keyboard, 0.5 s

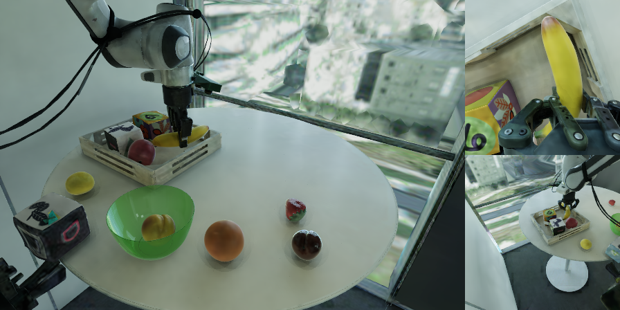R -132 376 737, 2 100 0, 49 -1 -87, 35. Camera 430, 2 49 87, 100 -4 0

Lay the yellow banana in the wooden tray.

> a1 f16 s1 x34
